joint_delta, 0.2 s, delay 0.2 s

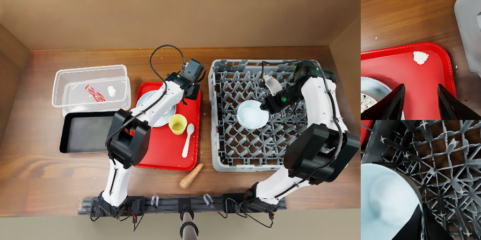R joints -22 108 90 -71 -19 -50, 351 -325 145, 11 32 -94, 50 -84 -22, 4. L joints -33 129 106 -42 -9 -15, 461 -30 96, 44 -10 -89, -28 -96 -3, 42. Camera 34 8 862, 35 -1 -94, -3 -100 0

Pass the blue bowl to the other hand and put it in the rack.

R495503494495496498511 L507512508505508501501
